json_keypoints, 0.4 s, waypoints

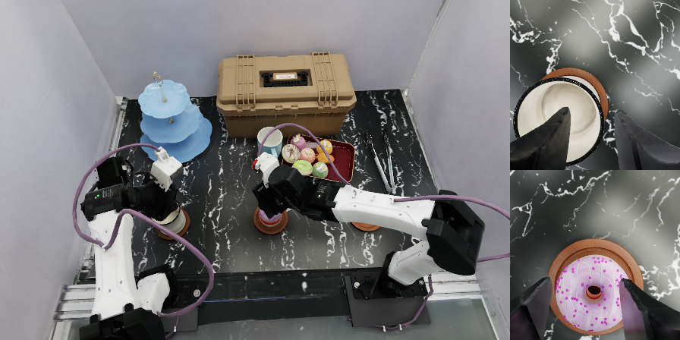R 229 19 123, 53 53 -67, 69 -72 -3, 47. L 206 275 185, 50 -49 -71, -70 -71 0, 32. Camera -163 50 934, 52 0 -86, -4 -100 -2
{"right": {"points": [166.4, -44.9, 203.5, 206.1, 42.9, 124.4, 252.7, -5.9, 122.6]}, "left": {"points": [145.9, 334.2, 270.1, 188.1, 256.7, 184.8, 224.3, 293.3, 185.0]}}

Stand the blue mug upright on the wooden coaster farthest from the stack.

{"right": {"points": [307.9, -25.9, 225.2, 377.9, 43.5, 151.6, 404.1, -3.7, 151.8]}, "left": {"points": [146.0, 334.2, 270.2, 188.1, 256.7, 184.8, 224.3, 293.3, 184.9]}}
